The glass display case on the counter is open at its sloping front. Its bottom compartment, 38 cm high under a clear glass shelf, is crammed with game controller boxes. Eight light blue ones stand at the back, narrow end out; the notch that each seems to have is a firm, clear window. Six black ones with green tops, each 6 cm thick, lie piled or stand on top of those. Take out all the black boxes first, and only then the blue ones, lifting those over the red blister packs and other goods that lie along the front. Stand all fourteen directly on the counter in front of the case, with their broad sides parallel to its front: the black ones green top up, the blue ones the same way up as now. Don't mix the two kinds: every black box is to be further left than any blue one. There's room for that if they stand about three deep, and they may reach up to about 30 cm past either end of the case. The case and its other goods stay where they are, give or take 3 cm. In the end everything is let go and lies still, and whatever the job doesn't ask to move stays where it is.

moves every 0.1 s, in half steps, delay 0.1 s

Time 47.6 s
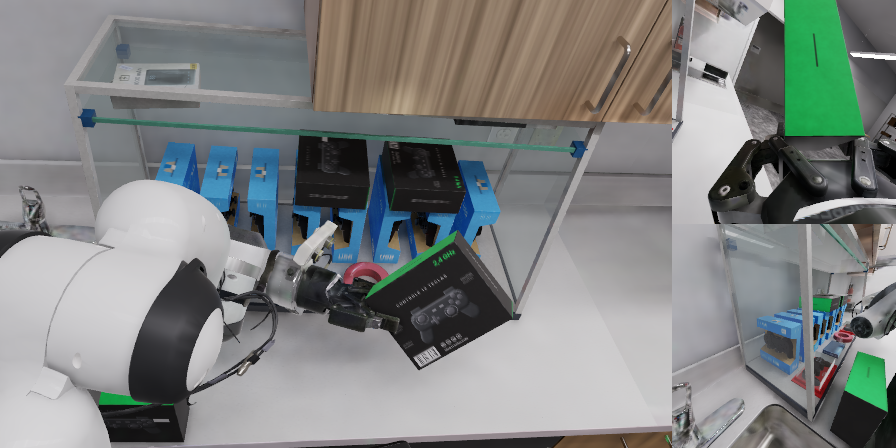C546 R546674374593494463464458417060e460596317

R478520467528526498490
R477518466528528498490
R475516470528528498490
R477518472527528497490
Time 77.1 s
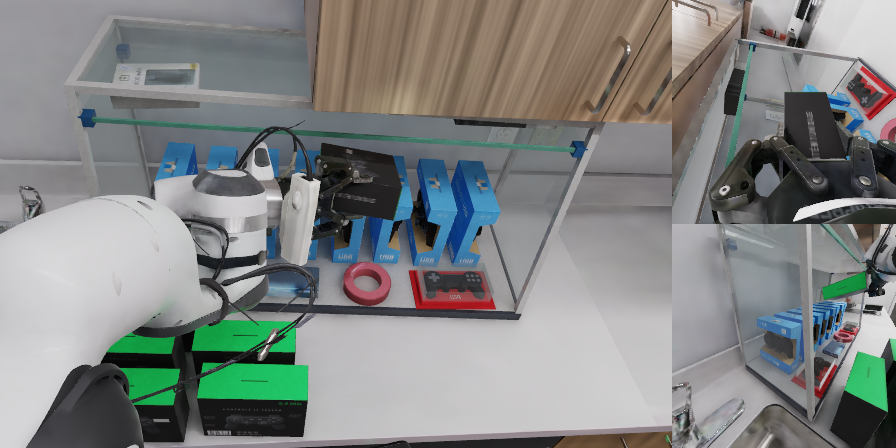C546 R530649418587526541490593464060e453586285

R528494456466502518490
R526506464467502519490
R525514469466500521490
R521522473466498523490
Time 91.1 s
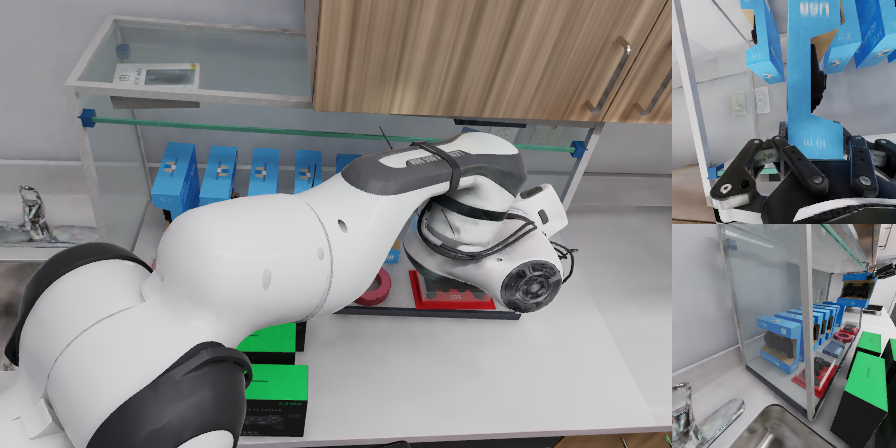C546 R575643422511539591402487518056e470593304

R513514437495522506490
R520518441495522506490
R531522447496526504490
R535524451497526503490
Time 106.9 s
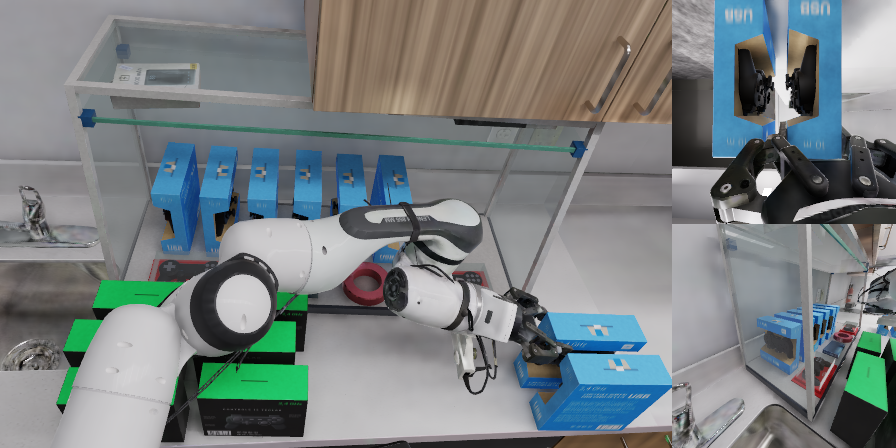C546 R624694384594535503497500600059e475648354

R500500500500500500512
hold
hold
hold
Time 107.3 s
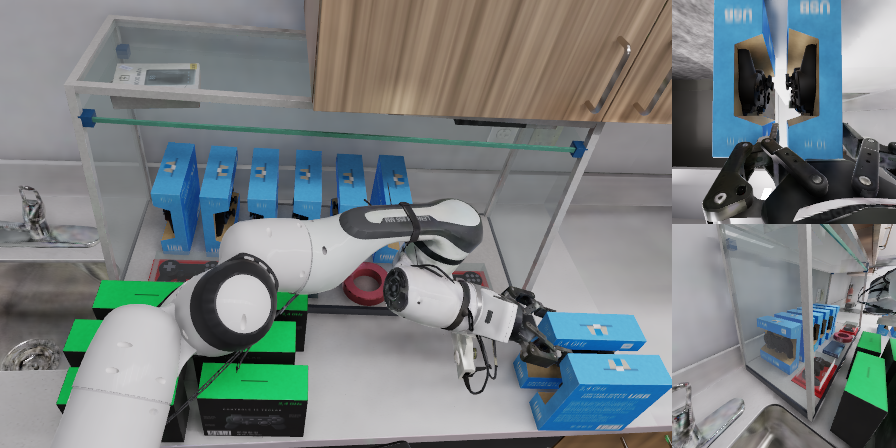C546 R624694384594535503497500600074e474647354

R474490499
R449480497
R427476505499498504500
R425480509496494510500
R440484519494488516500
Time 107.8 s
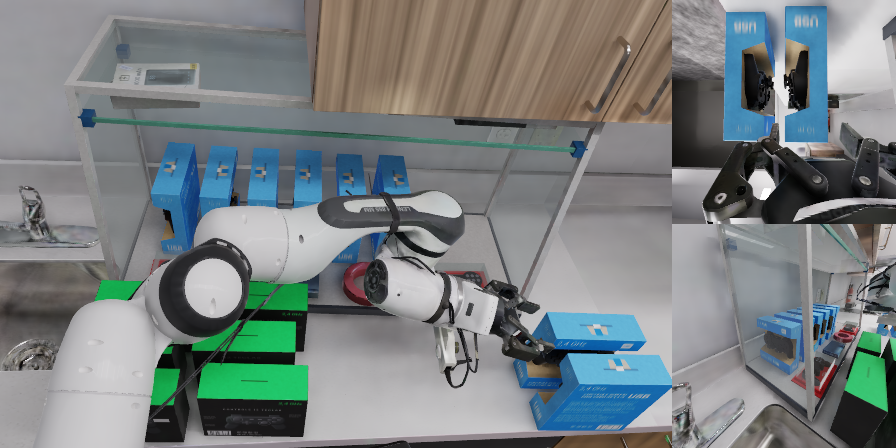C546 R613691385593537503496501600074e466641354

R448484532493484520500
R452486545494478522500
R456492549494474522500
R462500552496470520500
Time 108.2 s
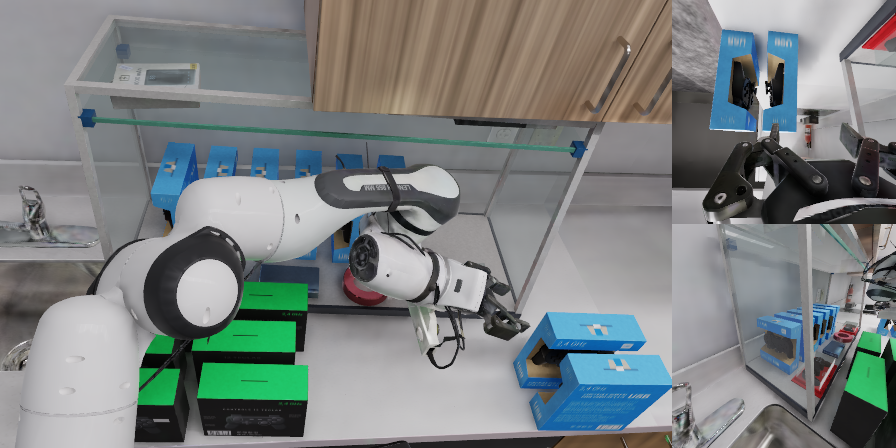C546 R602687394586549514482504598074e466624346

R464500553497470519500
R462500555498466514500
R462500555499464513500
R458504554502464510500
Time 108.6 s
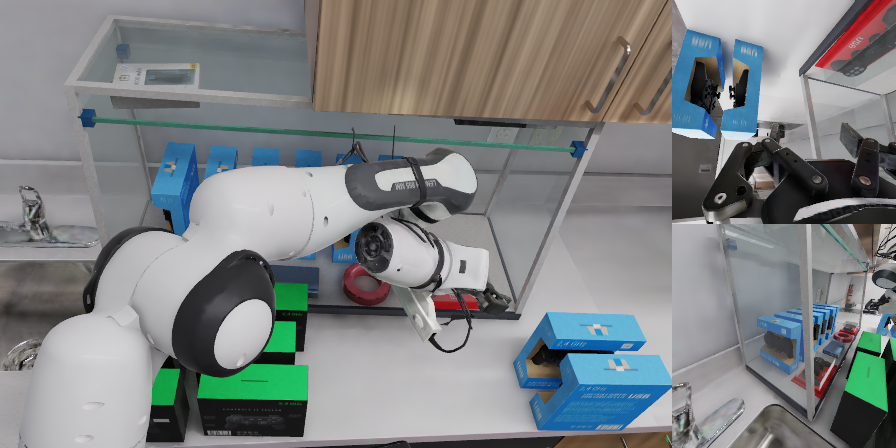C546 R593686406574559533458502591074e473612334

R459502552503464505500
R453506550506462502500
R450506547507460501500
R456502541508462497500
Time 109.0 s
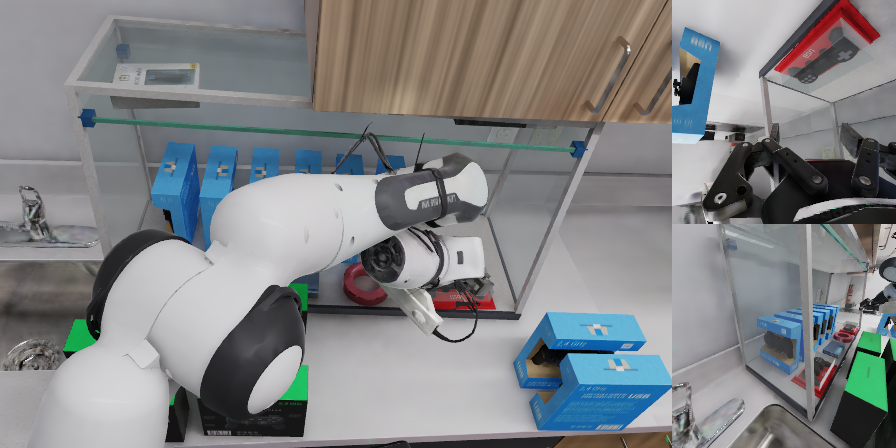C546 R583686418560560553435498576074e479606324

R456500538510462495500e498476463
R448504537510462495500e483476474
R437502541511458496500
R451498529511462496500
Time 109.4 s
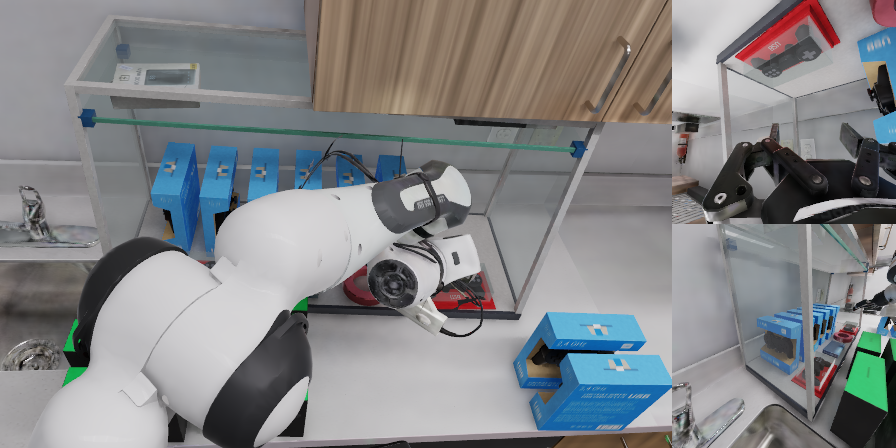C546 R573686427545553572416496555074e481602316

R466496523512464495500
R454500528510462495500
R449496530510464495500
R456494525510466495500
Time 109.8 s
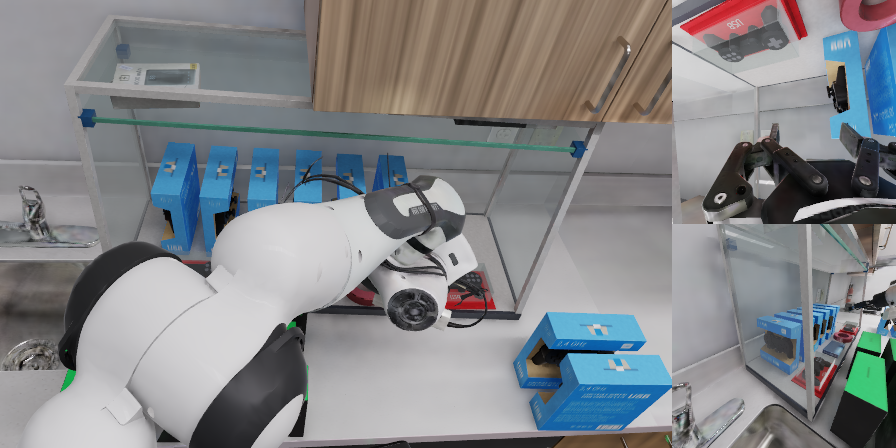C546 R564684433525545586404497529074e480599312

R465498522508472497500
R471502517507478498500
R478502516504482498500
R482502514504486498500
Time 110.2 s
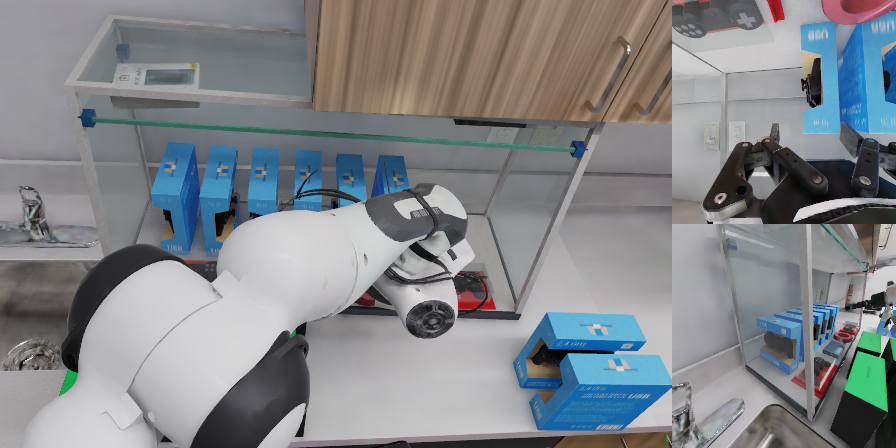C546 R556683438509539592401499510074e481599311

R488500511503490500500
R489502509503490500500
R491504508503490500500
R493504507503492500500
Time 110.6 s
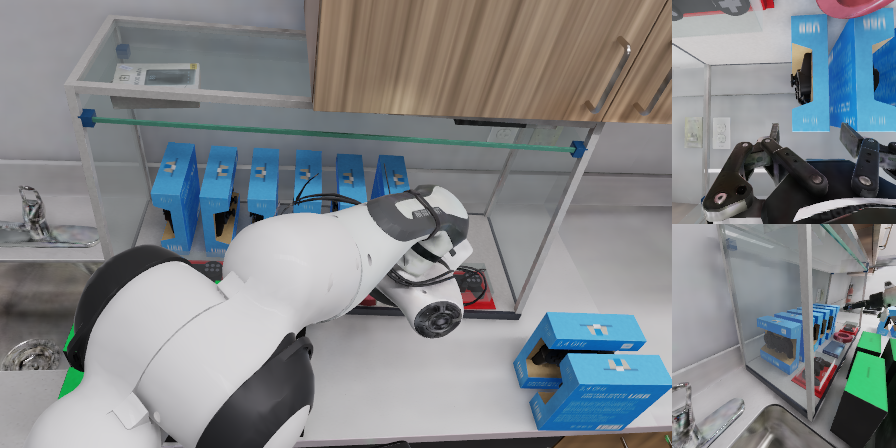C546 R553682441501536593400500502074e482600311

R491504510501492499500
R492502509501494499500
R497504503
R501506499
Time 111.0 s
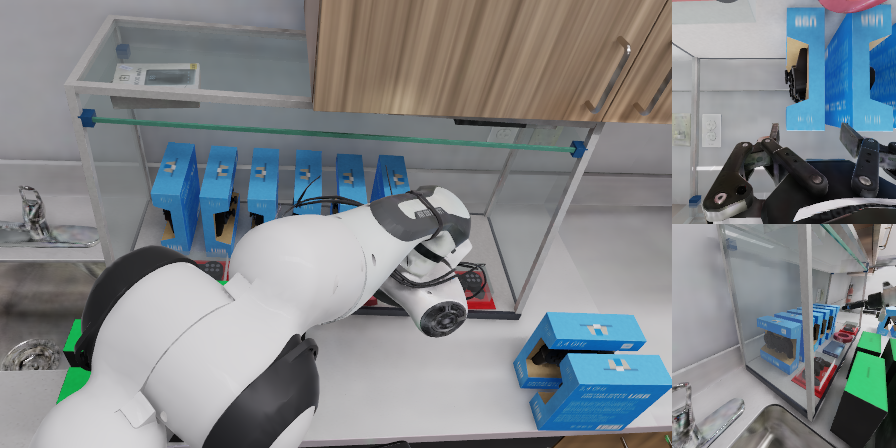C546 R551681442497534594400501497074e483601311

R501504499
hold
hold
hold
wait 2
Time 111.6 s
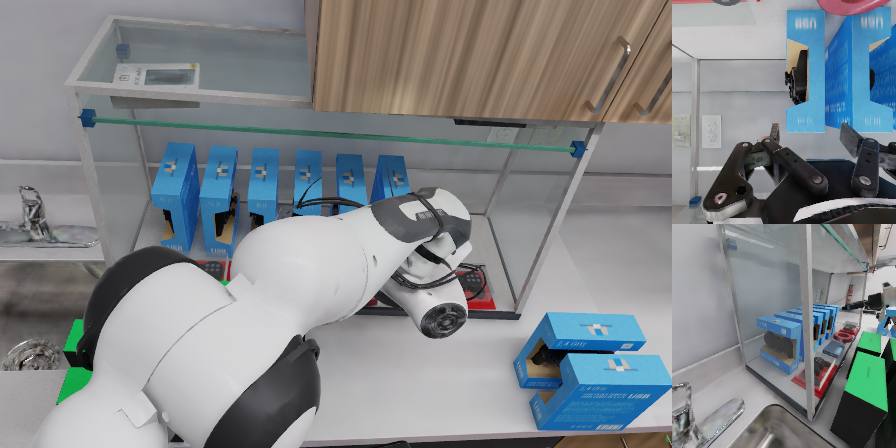C546 R552682442497534594400501497074e483601312

hold
R498508520
R498514541
R498520557
R500518554
R503514542
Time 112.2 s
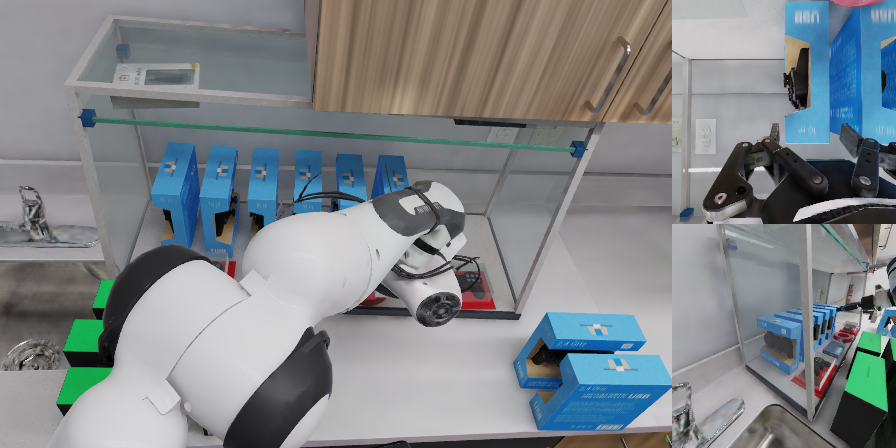C546 R551685450497534594400500496074e486605316

R504512535
R501508523500500500460
R501502511500500500460
R500500503499500499460
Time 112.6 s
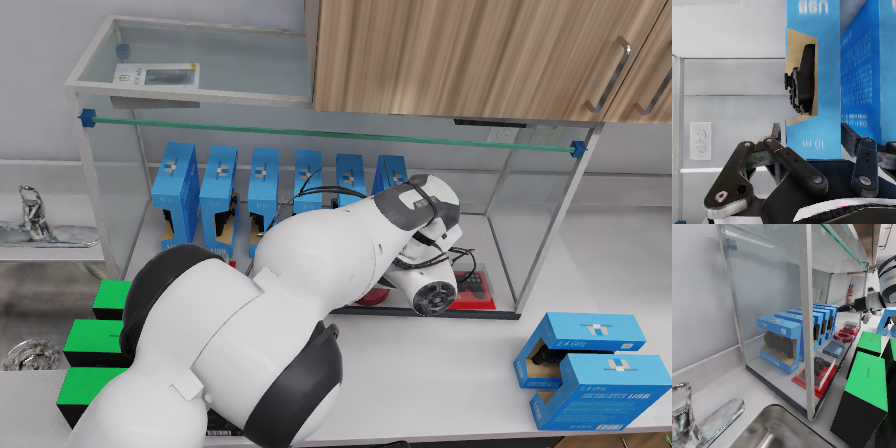C546 R551687456497534594400500496066e488609320

R500500500497500500460
R507480501500502503460
R514458502502504507460
R523436499503504508460
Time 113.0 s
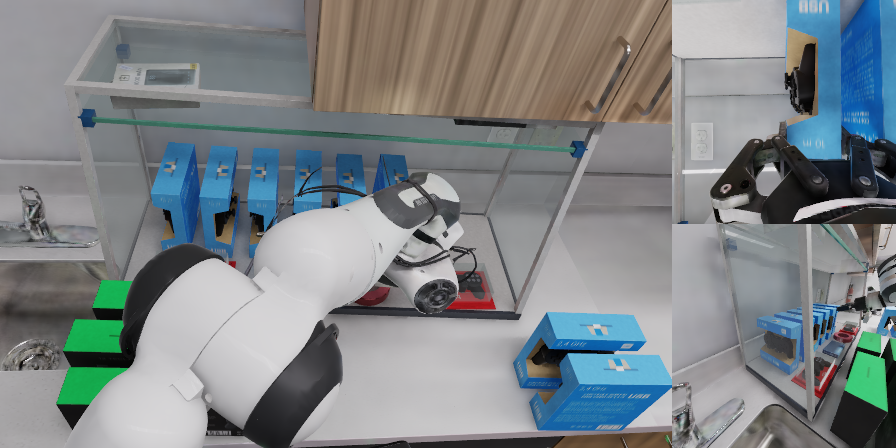C546 R552685456497534594400498498056e488608320

R524430497503504508490
R514460496
R503488500
R496504502
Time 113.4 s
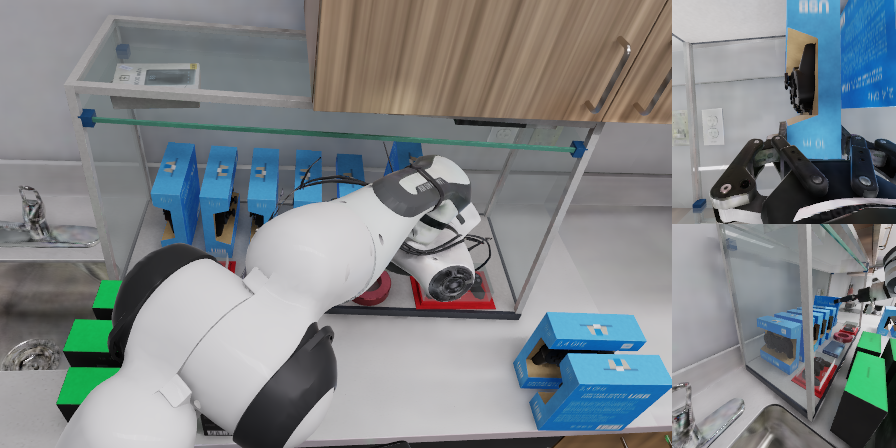C546 R556675456498532595400494500056e487606318

hold
R499494501
R499496501
hold
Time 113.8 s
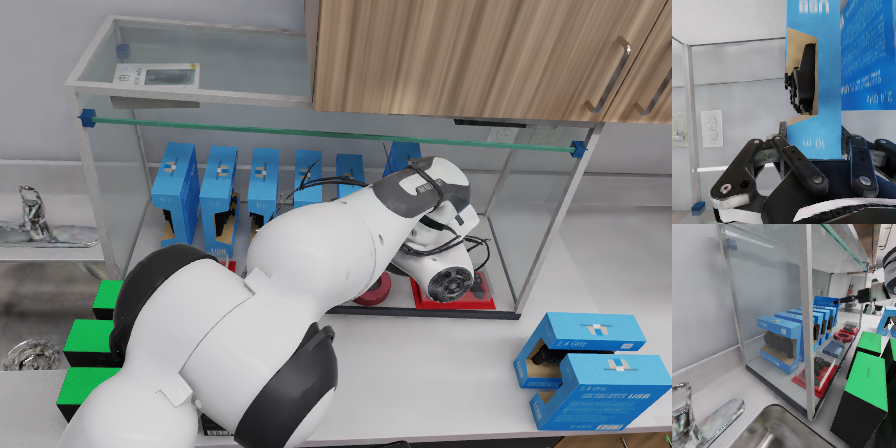C546 R556675456498532595400494500056e487607318

hold
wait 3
R511474494499504504490
R525448487498508509490
R534434479495510512490
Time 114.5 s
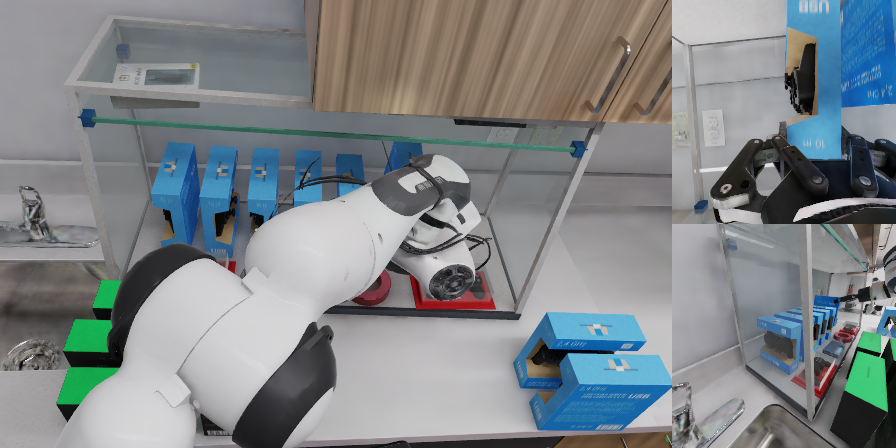C546 R557672455499532595400492502056e486606317

R531444477494512513490
R532458470491514513490
R535456464489516512490
R536460457484520512490
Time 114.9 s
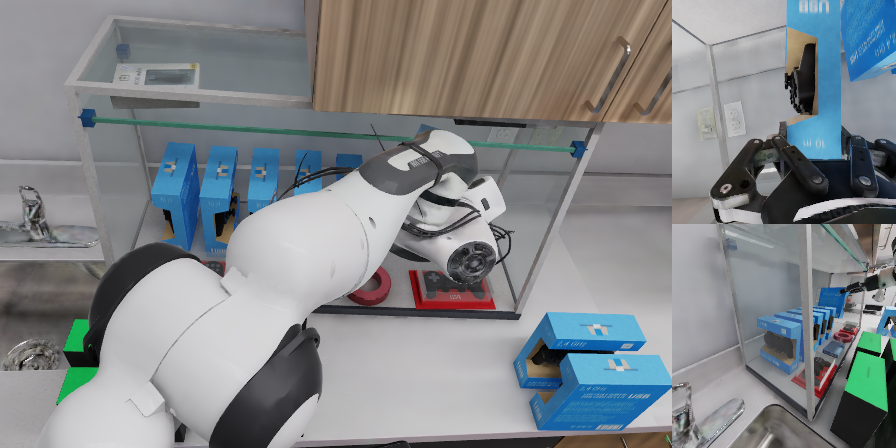C546 R564660450505537593402483512056e483602314

R535468454481524513490
R532476451479526511490
R532480448479528511490
R531488447479528511490
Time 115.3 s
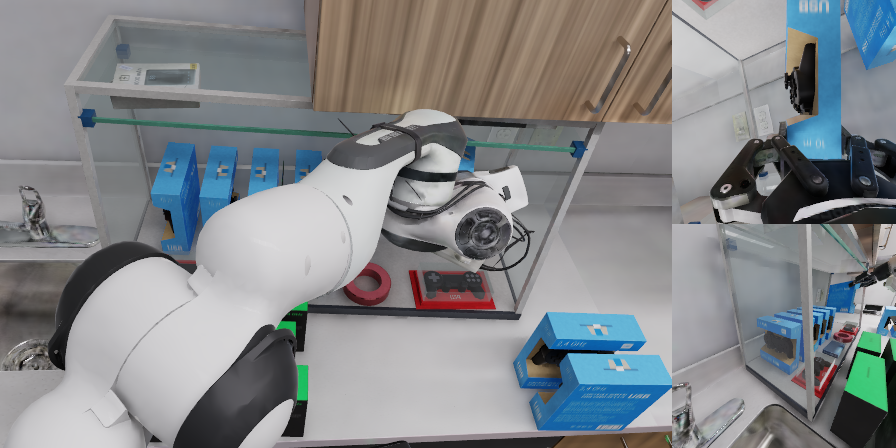C546 R572653440517549585408477532056e478598310

R525490450479528508490
R523496453482528505490
R520498453483530504490
R517502456483528504490
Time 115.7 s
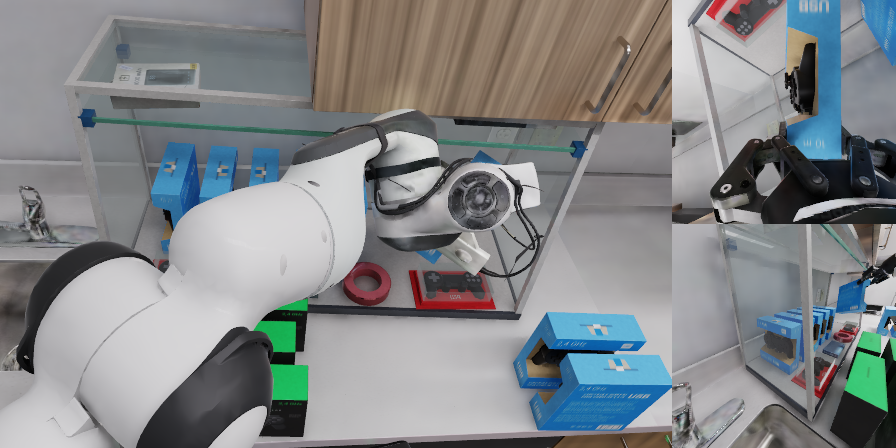C546 R578651430530561573418477553056e473595307

R516502458485528502490
R514502457487528502490
R513504458487528499490
R510504458489526498490
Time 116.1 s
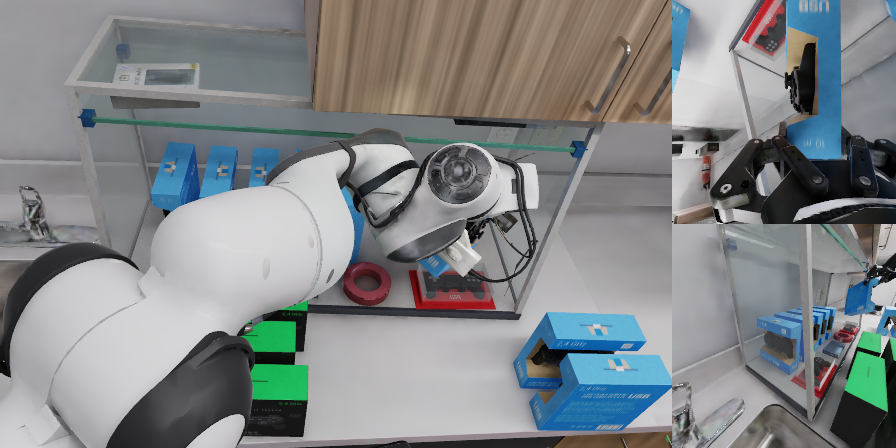C546 R581652421542569559431482570056e470593305

R510502458490526496490
R511504457493526496490
R510504458493526496490
R510506461491526495490
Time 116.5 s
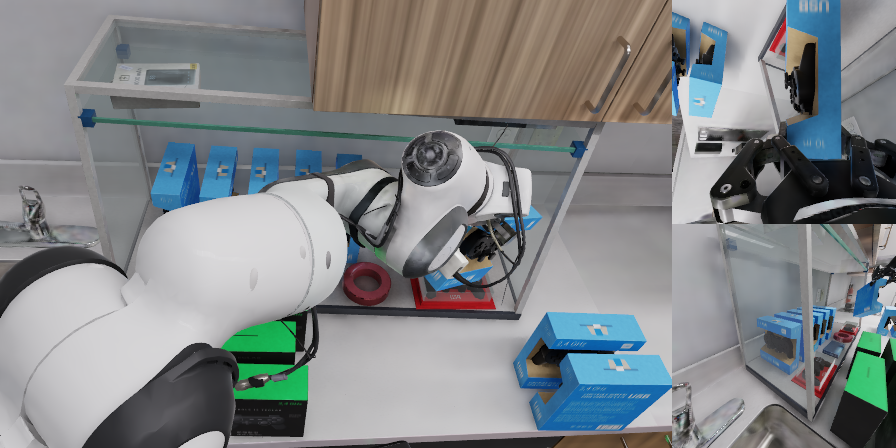C546 R583652412553572545446487583056e468592302

R512506462491526492490
R521508468494526489490
R525510472495526488490
R539514486495528482490
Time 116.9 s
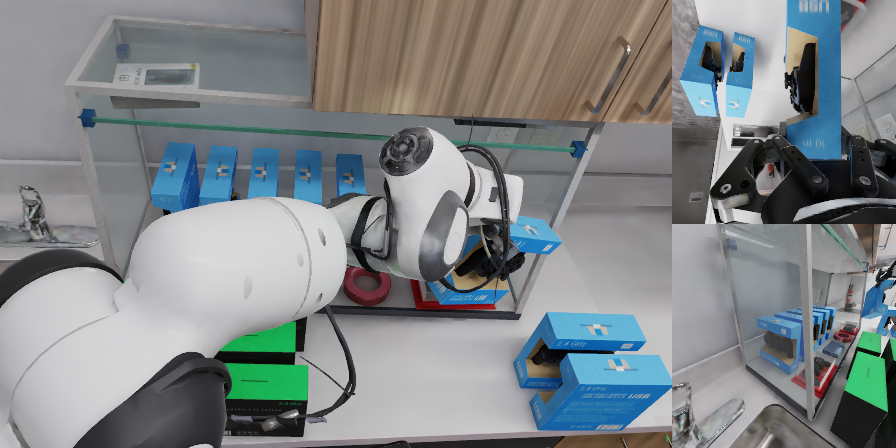C546 R587654404564571530462494592056e468591302

R548516500496528478490
R558524513498524475490
R562528515498520475490
R561530516498516475490
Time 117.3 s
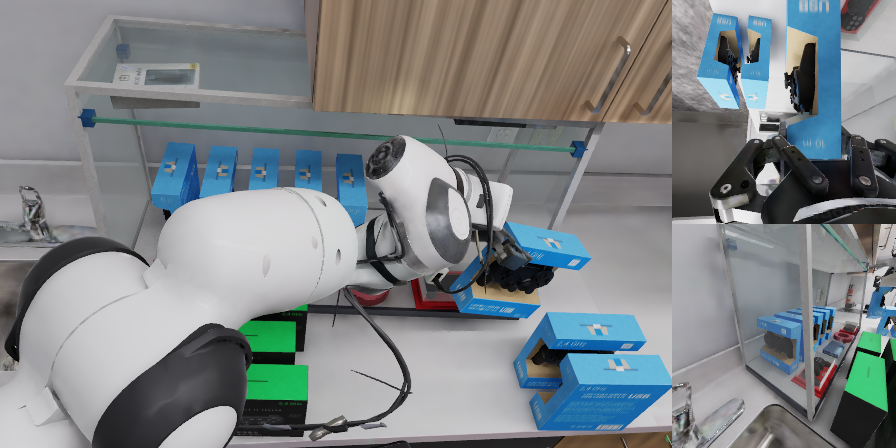C546 R597659403578560515480501598056e471595309

R558534519500512476490
R552540517501508477490
R553544512502506480490
R546548508502506483490
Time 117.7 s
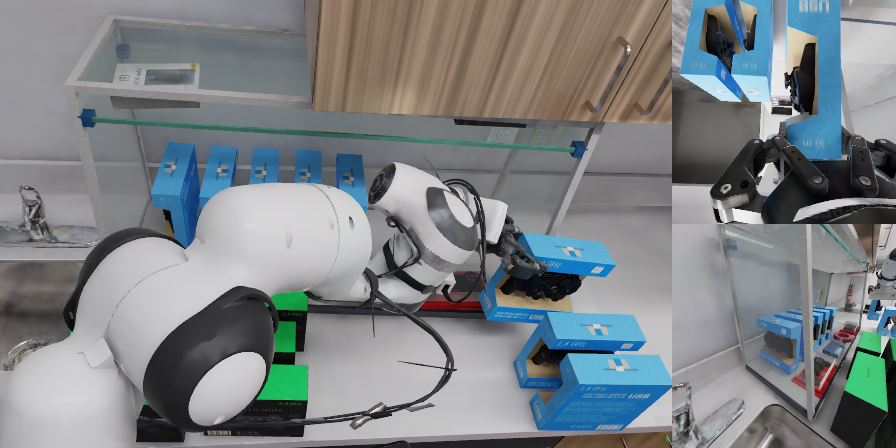C546 R608667406588547507490503599056e475603322

R542550507502504483490
R534554506502504486490
R530556502502504489490
R519534503500502494490
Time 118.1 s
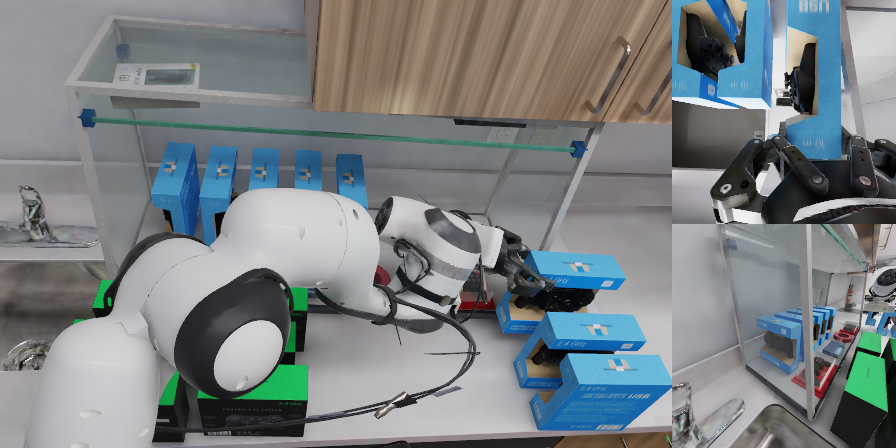C546 R616679406593538504495502600056e478612332

R510528501501500496490
R508526497503502497490
R511538494
R507530501501502499490
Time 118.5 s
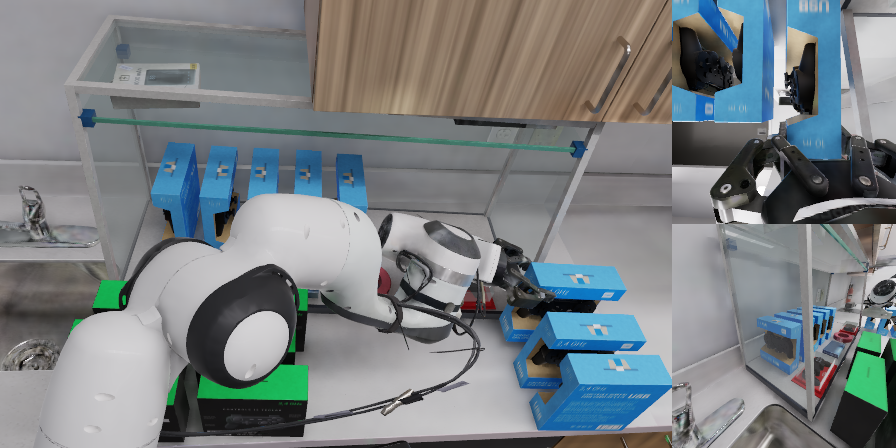C546 R619686405594535503497501600056e479617336

R504516504
R503516500
R501520499
R501516501
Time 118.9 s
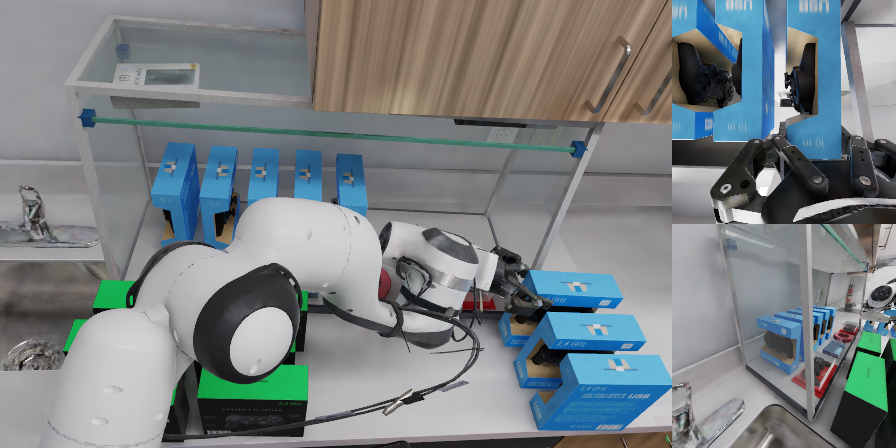C546 R620690405594535502498500600056e480620338

R501512501
R501514501
R500512500
R500508503500500500518
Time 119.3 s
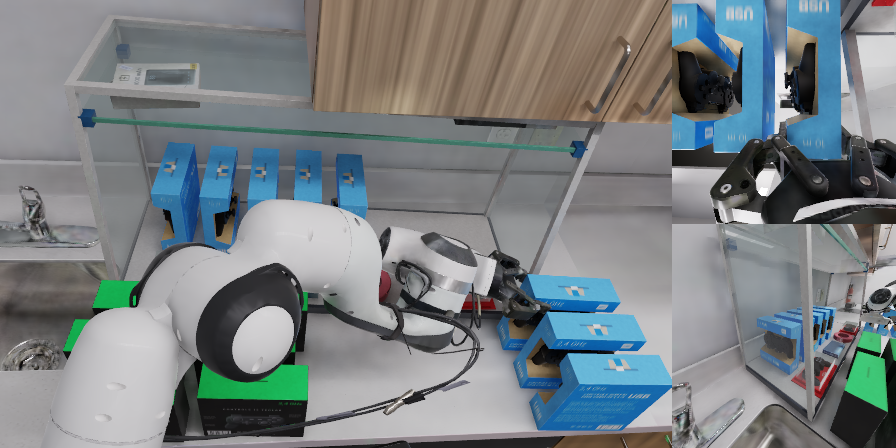C546 R620693405594535502498500600056e480621339

R499506501500500500518
R500506500500500500518
R500506500499500499512
R500506500
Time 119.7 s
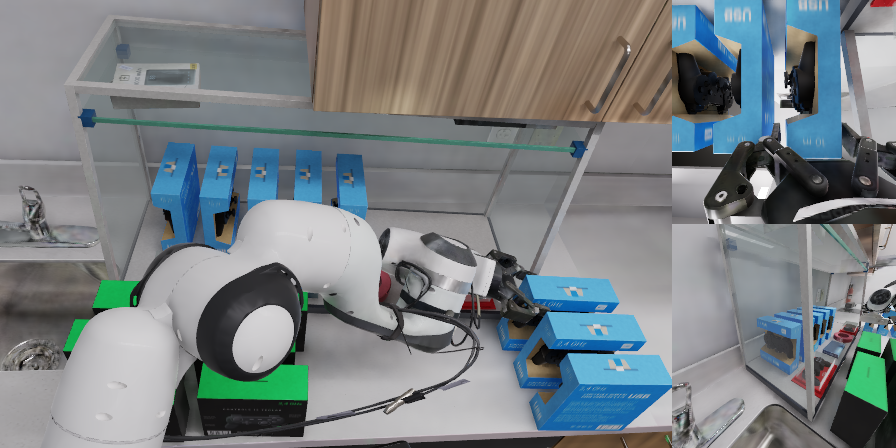C546 R620693405594534502498500600073e480621339

R499506501
R499506501
hold
Re505496494
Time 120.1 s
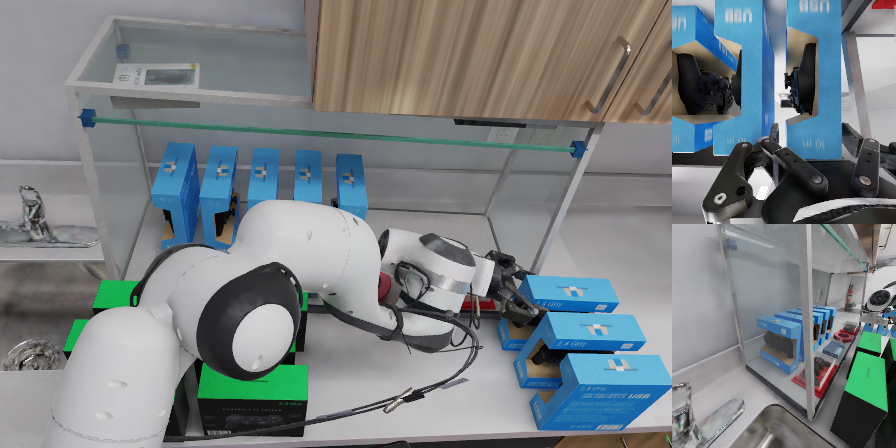C546 R620694405594534502498500600074e480622339

Re505496494
hold
hold
hold
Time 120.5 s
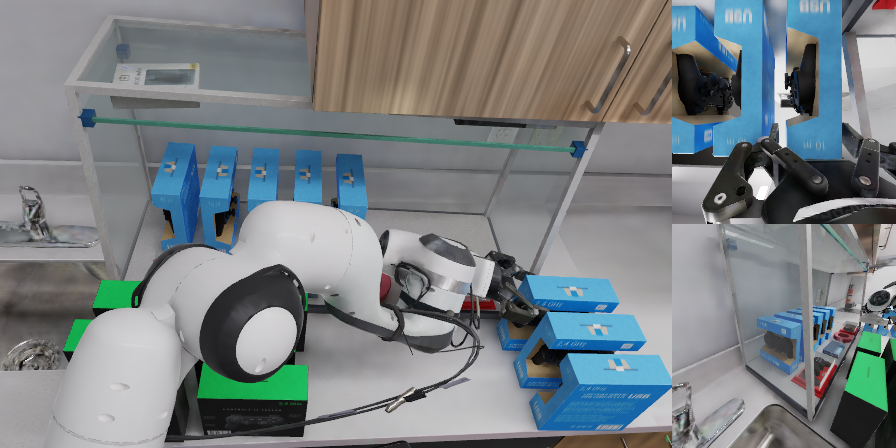C546 R620694406594534502498501600074e480621338

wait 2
R474490499
R450480496
R432474499498494506500
R433478500495490512500
R442480505491484519500
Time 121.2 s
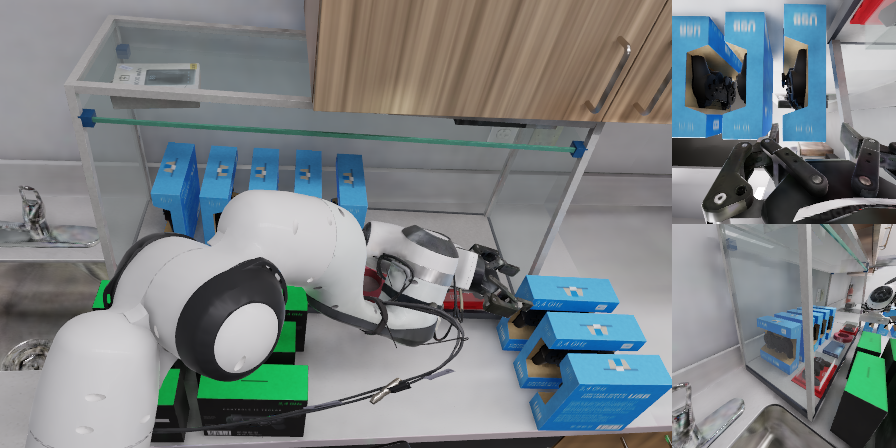C546 R610690406593537504495502600074e475614335

R440480514489480525500
R442484521487476526500
R449488519489474525500
R453492520491474522500
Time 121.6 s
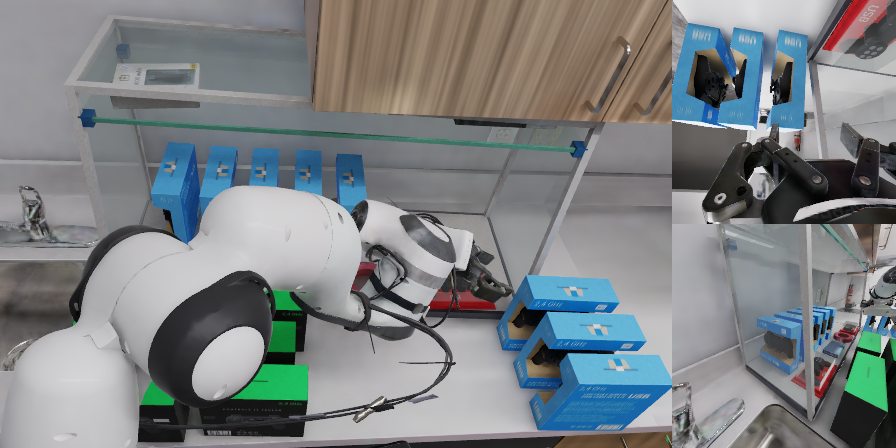C546 R597686410584552515478508597074e473605325

R455492521490474520500
R457494521491474519500
R459496520493474517500
R460498518495472514500
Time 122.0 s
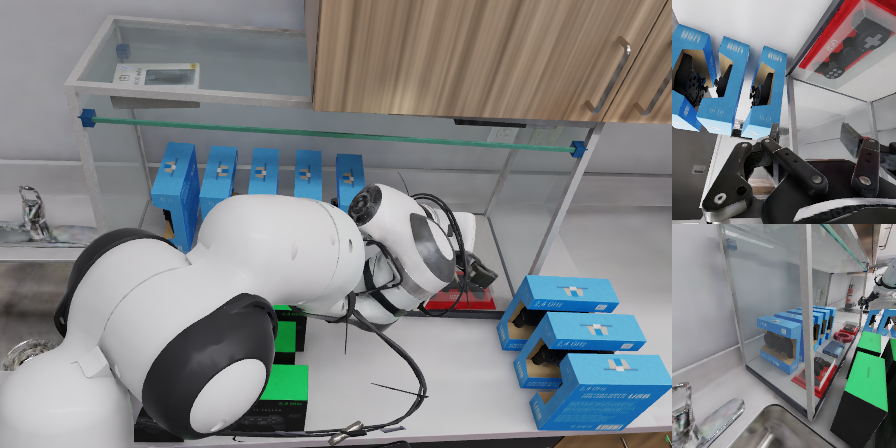C546 R588684415572564527458510590074e474600318

R457496518494472513500
R459496517495474512500
R459496517495474512500
R457498518496474510500
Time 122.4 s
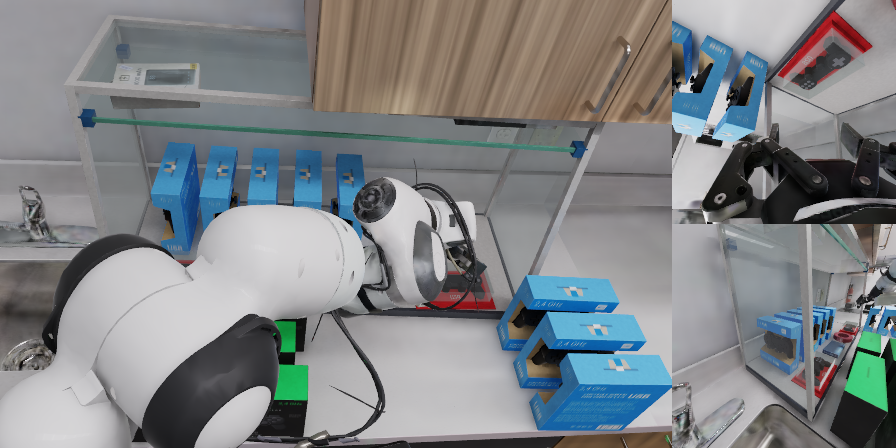C546 R579682419560571537440509579074e475598313

R457498515498474509500
R456498517499474507500
R454498516499472507500
R457498515499472507500
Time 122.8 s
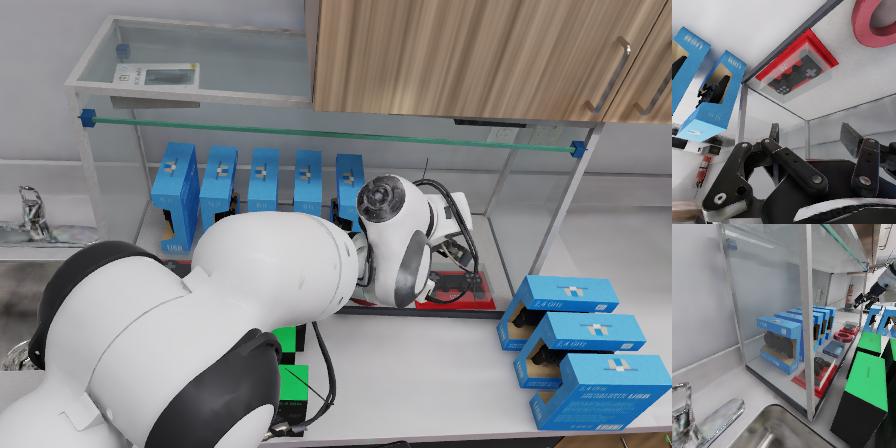C546 R570682423548575546425507566074e475596308

R454498516500474506500
R453500514502474504500
R451500516502472504500
R451498516504472504500
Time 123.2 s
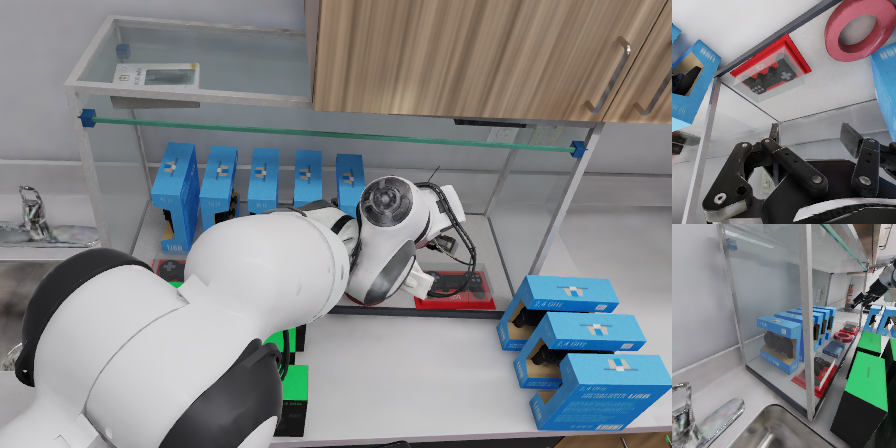C546 R560681427536576555413505549074e475595305

R450496517504472504500
R447500517506472502500
R446500519507470504500
R443500522510470504500
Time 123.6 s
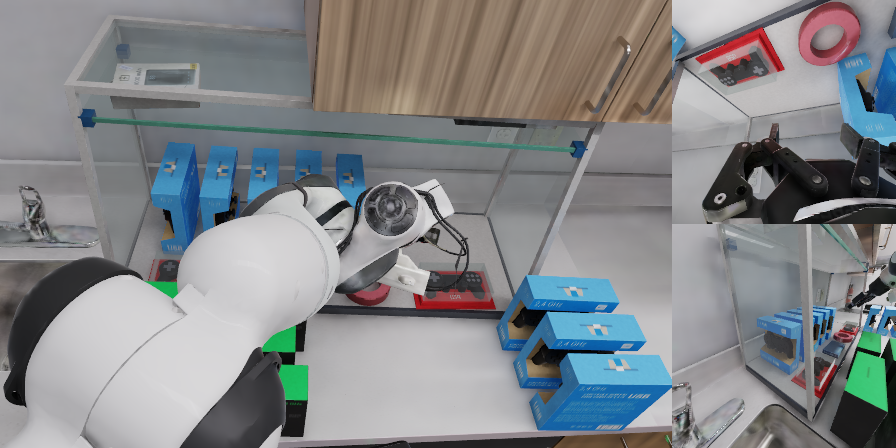C546 R549680430522575563405503530074e476594302

R443498525511470502500
R446498527513474501500
R455502524513480501500e521508492
R468502518511484499500e521508494
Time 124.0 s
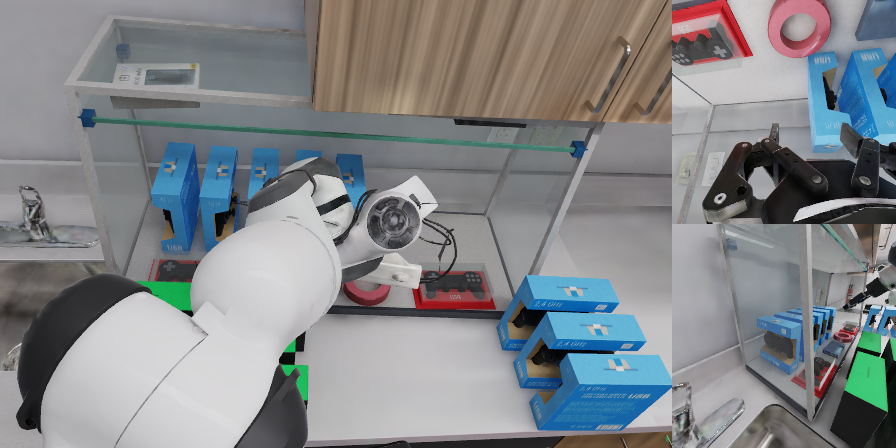C546 R537680436507570571400500510074e480595299

R481500510507492501500
R488498511506494502500
R488500511506494500500
R482500514507494501500
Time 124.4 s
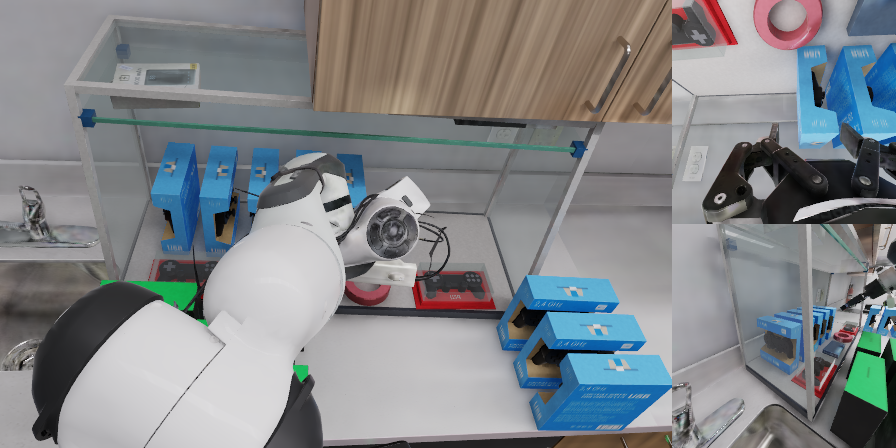C546 R533680438502566575400500502074e483596298

R488500511506496500500
R491502508504494501500
R492500506504496501500
R491500508504496501500
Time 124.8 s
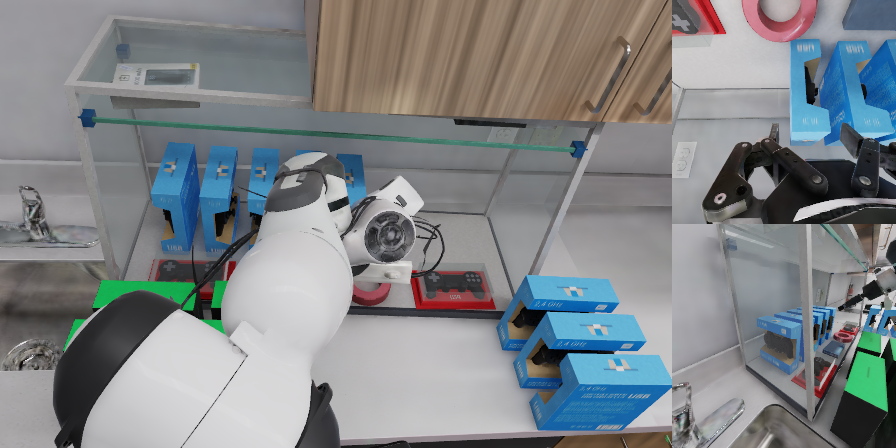C546 R530680440498563577400500498074e487598297

R491500508504496501500
R496502504
hold
hold
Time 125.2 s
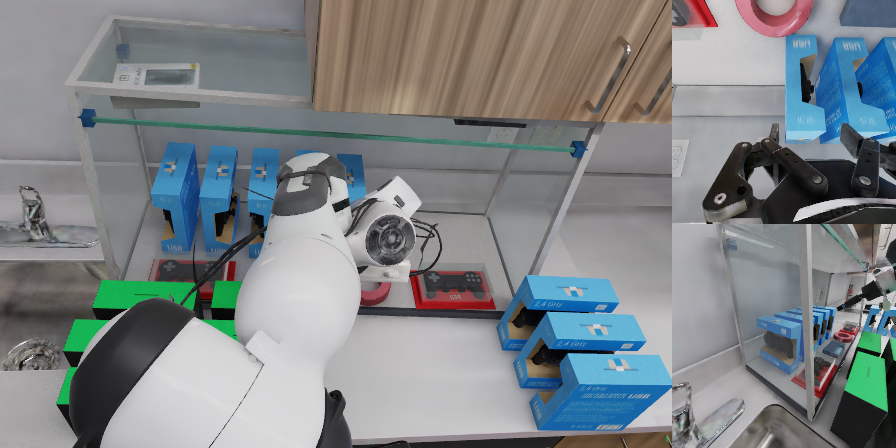C546 R528680442496562578400500495074e489599296

hold
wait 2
R501514517
R499528534
R497538546
